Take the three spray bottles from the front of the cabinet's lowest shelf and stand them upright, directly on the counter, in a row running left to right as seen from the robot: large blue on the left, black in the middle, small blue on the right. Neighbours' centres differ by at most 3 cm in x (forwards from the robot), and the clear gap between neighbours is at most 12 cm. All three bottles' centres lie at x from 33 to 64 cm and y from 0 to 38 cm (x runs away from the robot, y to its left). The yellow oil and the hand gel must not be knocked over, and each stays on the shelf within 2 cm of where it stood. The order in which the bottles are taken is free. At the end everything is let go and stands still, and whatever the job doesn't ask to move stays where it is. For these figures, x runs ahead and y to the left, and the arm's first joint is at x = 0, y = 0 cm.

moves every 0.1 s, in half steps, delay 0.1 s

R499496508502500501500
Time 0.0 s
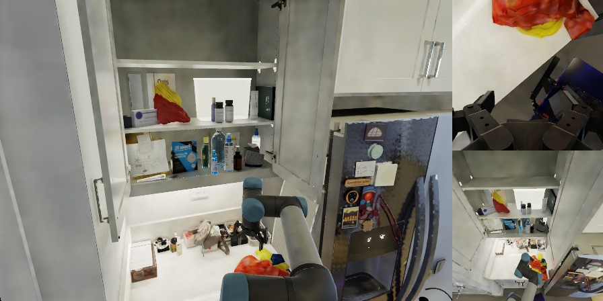C516 R526669473499600501592501460085

R497482528510496501500
R493462559523492501500
R490440589535488503500
R487418611546486502500
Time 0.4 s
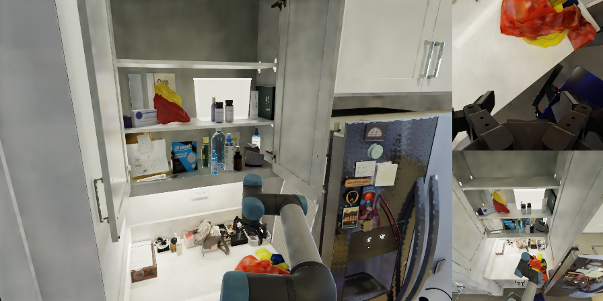C516 R525664480499599511593505463085

R482392627552482502500
R479368634559478500500
R475348635564476498500
R473330630569474495500
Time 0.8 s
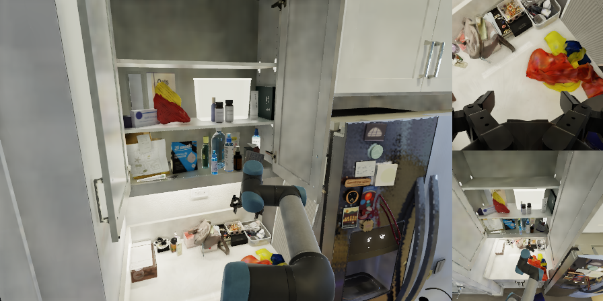C516 R522644503495590543596516478085

R469316616571474494500
R466308598570474491500
R466310577568476491500
R466316558564478489500
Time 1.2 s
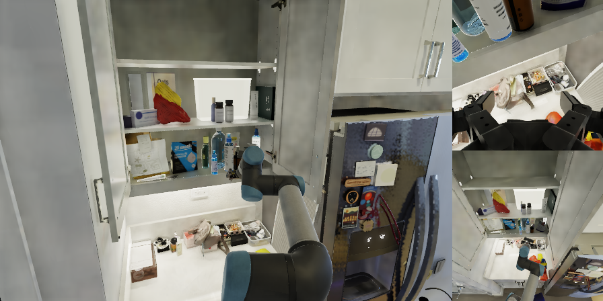C516 R517609524488563577599517501085

R468332540559480488500
R471352524552484488500
R475380513544486489500
R480412504532490492500
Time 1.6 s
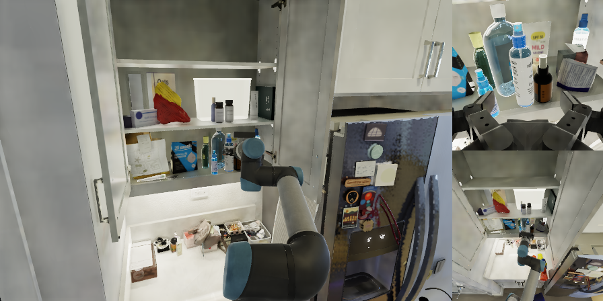C516 R512579531482531593598505517085

R487448502518494495500
R494480500507498498500
hold
hold
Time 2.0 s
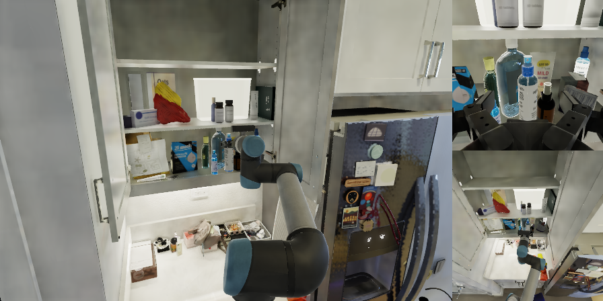C516 R510569531479521596598500521085

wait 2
R494502538
R481508605
R474514632
R481512584
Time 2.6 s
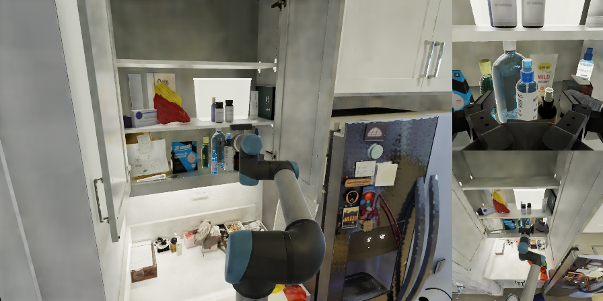C516 R508570542479521595598500521085

R494506525
hold
hold
hold
R499500510500500500465
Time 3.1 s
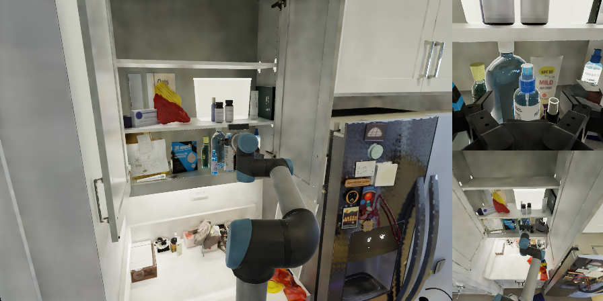C516 R506571549479521595598500521085

R496500520500500500465
R494500525500500500466
R494500523500500500480
R495500522500500500495
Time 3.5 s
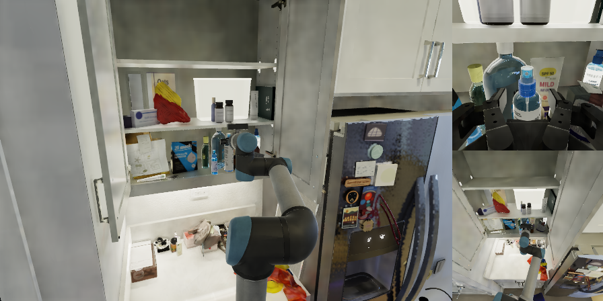C516 R506571552479521595598500521053

R496500520
R496498518
R497498516
R498498514
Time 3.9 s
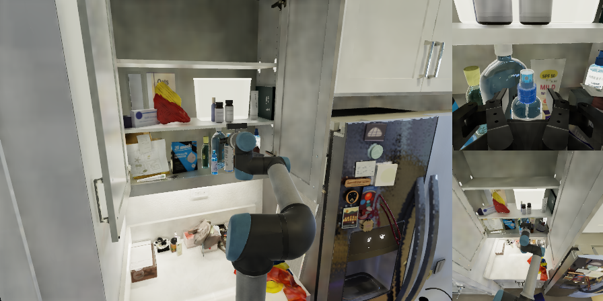C516 R505571555479521595598500521050

R496500511
R498498508
R498498508500500500492
R499498508502500501492
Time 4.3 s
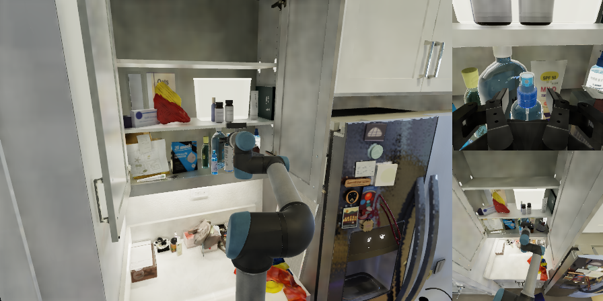C516 R504571557479521595598500521050

R499500510500500500492
R497500510
R498502506500500500460
R499500504500500500460
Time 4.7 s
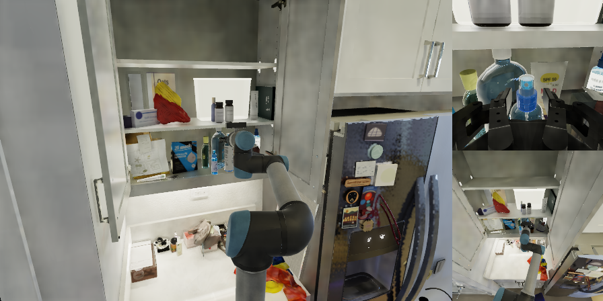C516 R504571559479521595598500521042

R500500500500500500460
R500500500500500500473
R500500500500500500476
R500500500500500500476
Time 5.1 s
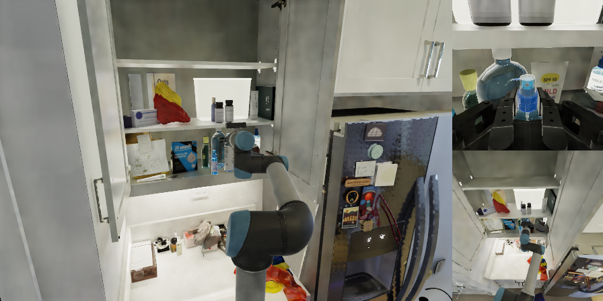C516 R504571559479521596598500522024

R500500500500500500476
hold
hold
hold
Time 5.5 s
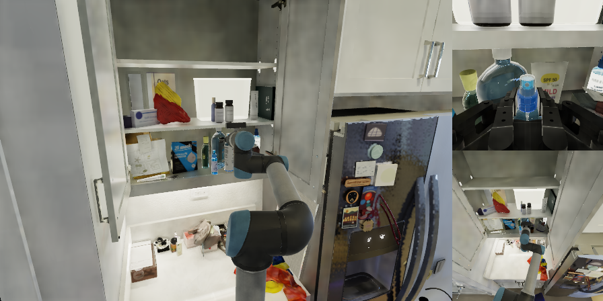C516 R504571559479521596598500522024

hold
R500488500
R500476500
R500478500
R500490500
hold
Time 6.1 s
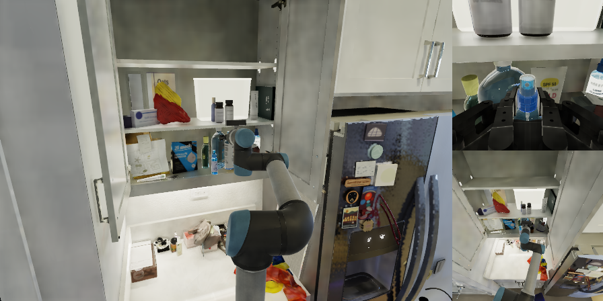C516 R504568559479521596598500522024

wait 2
R497498482
R488498433500494500490
R474504365500488500490
R464516307500482500490
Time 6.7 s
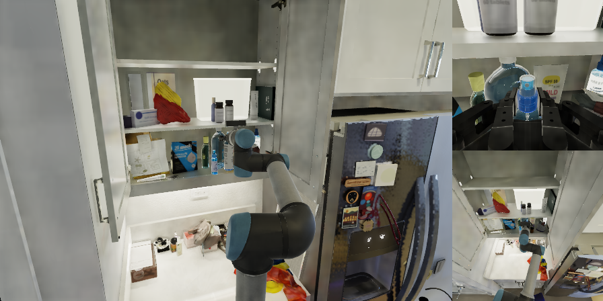C516 R503568552477521595597500523024

R458532274500480500490
R457552269500478500490
R459566289500480500490
R469566330502484501490
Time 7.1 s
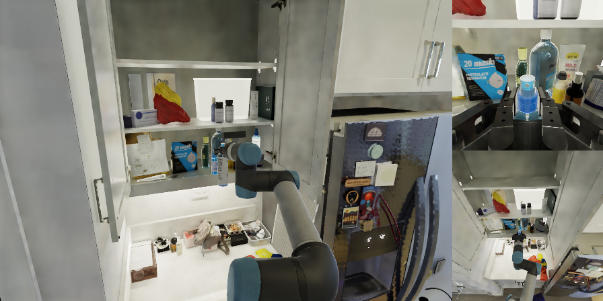C516 R495575513465521591593500535024

R479548390502490501490
R491524451
R498506487
hold
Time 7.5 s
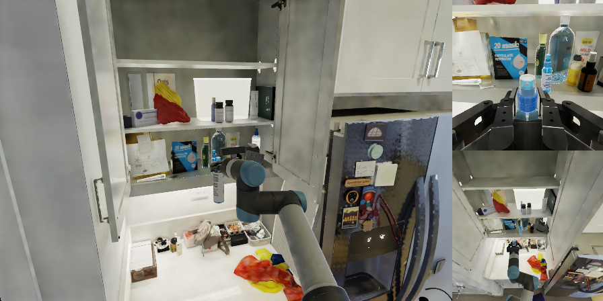C516 R492582494460520589591501541024

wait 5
R496504505498498499490
R487518521499494497490
R474540542499488497490
R457566562499482497490
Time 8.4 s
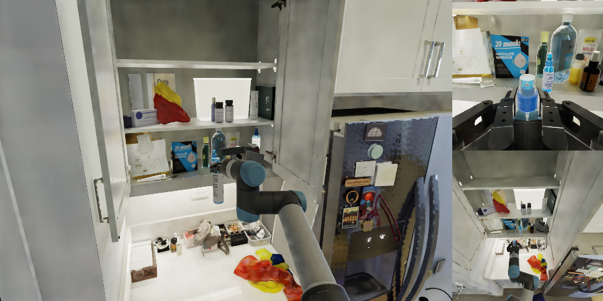C516 R490584496458521588590500543024

R442590574499478497490
R430616578499472497490
R420638577499468497490
R413660566497464497490
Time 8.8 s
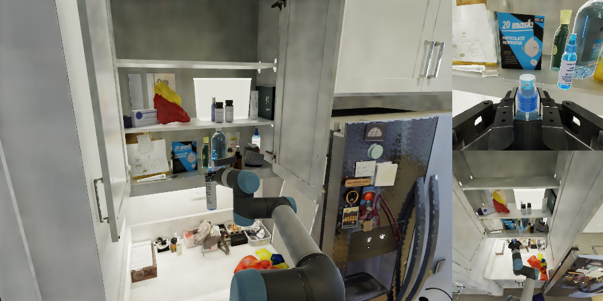C516 R480602509446522581583499556024

R406676549497462497490
R405690528498460499490
R404698505500458500490
R408700479499458502490
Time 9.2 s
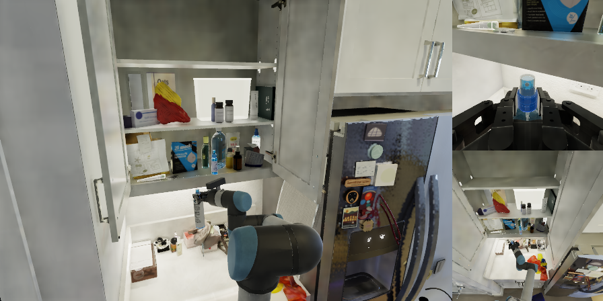C516 R464634518428524565567499574024

R414696453499458502490
R424686431499460502490
R432674413499460502490
R442656399499462504490
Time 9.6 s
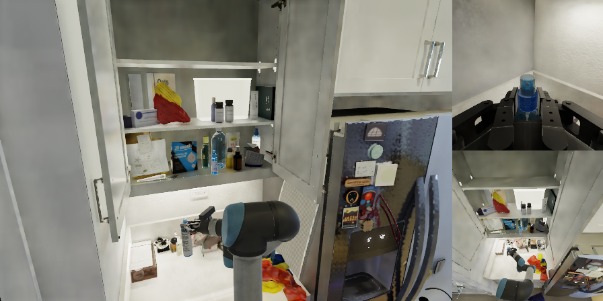C516 R449669509413523544545499589024

R455638393501466504490
R465616394501470504490
R473594401501474504490
R480572414499478504490
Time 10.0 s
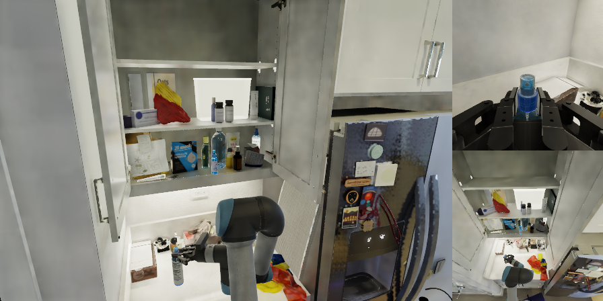C516 R441693490405520525526500597024

R488552433499484504490
R492530460499490502490
R495514482
R496504492
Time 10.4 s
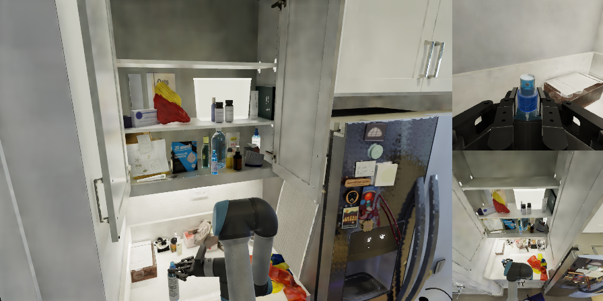C516 R439701479403519516517500599024

R499502497
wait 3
R498508499
R498516499
R500516500
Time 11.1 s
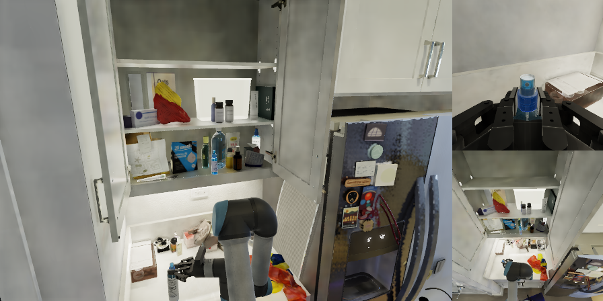C516 R439702479403519516516500599024

R500512500
R500506500500500500518
R500504500500502500518
R499500502500502500518
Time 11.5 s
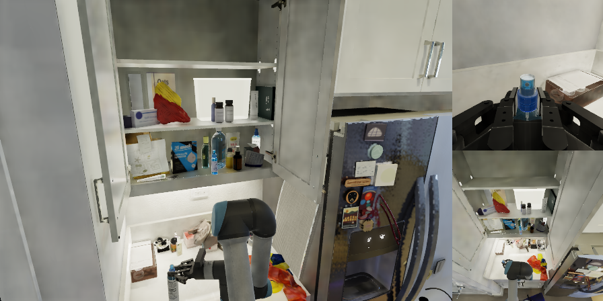C516 R439704479403519516516500599027

R500500500500500500512
hold
hold
hold
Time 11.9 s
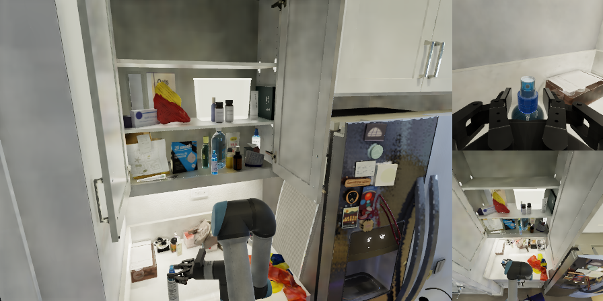C516 R439704479403519516516500599042

hold
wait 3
R499488502500500500520
R499476502500500500520
R500466500500500500520
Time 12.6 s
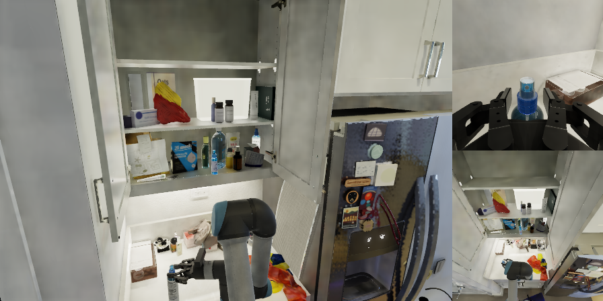C516 R438703479403519516516500599048

R500466500500500500508
R501472498
R500472500
R501470498
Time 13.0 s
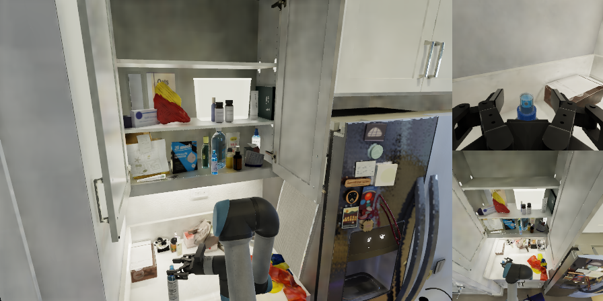C516 R438698479403519516516501599062

R500466500
R500466500
R500472500
R500482500
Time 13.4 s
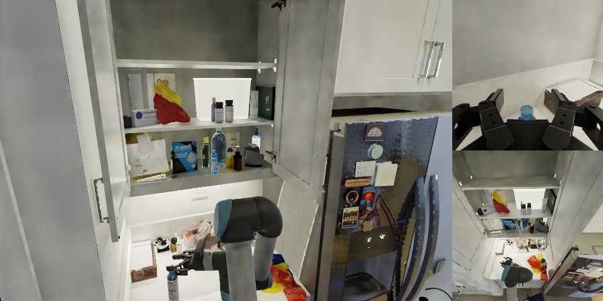C516 R438692479403519516516501599062

R500494500
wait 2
R504494508500502500500
R511480531501508498500
R525460565499518497500
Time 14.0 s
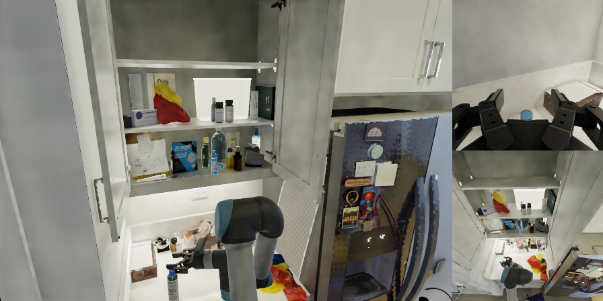C516 R439690480403519517517501598062

R542436598499528496500
R562414621497536495500
R581392633498544493500
R601372636498550493500
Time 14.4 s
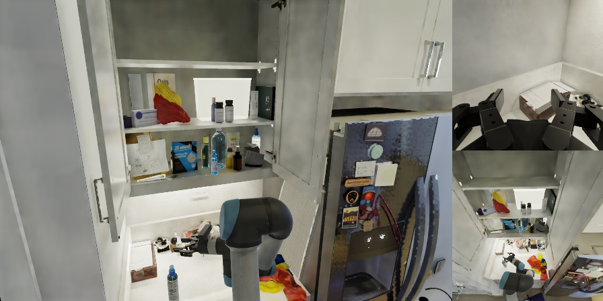C516 R447679497408522534535501594062

R621354626498552493500
R637340608497554495500
R647332584497556495500
R652330556497558497500
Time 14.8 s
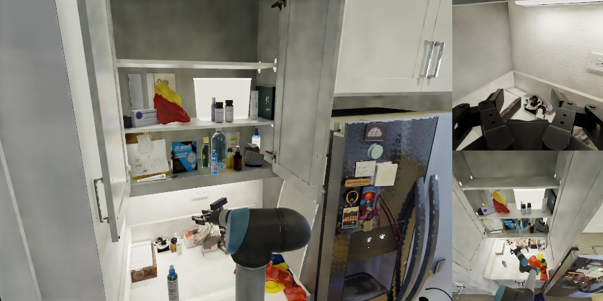C516 R469652520425527561563501577062

R651334526497556497500
R644342498499554497500
R629358477501550498500
R613378463501544498500
